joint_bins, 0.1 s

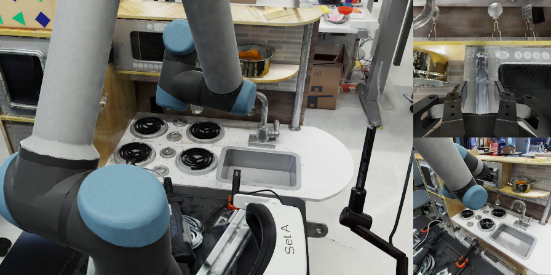R joints -194 -58 122 -213 -77 173, 682 26 334, 87 1 -50, -1 100 0, 36. Camera -378 -181 786, 81 15 -56, 18 -98 0

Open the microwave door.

128 129 127 128 128 128 108
